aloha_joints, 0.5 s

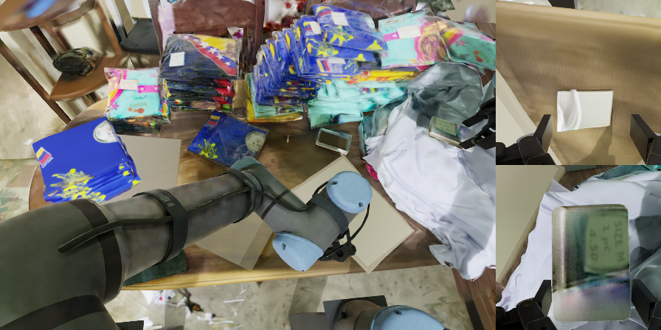R joints -119 -95 -102 -72 105 -87, 419 -612 230, 14 22 -97, 84 -54 0, 73. L joints -141 -113 -109 -48 90 -238, 246 -213 38, 0 0 -100, -10 99 0, 72. Camera 77 -3 766, 48 -8 -87, -9 -100 4
[-2.466, -1.976, -1.902, -0.833, 1.570, -4.157, 0.82, -2.073, -1.653, -1.782, -1.262, 1.833, -1.520, 0.83]

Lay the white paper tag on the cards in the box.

[-2.467, -1.990, -1.908, -0.816, 1.569, -4.158, 0.81, -2.087, -1.657, -1.773, -1.272, 1.834, -1.533, 0.63]
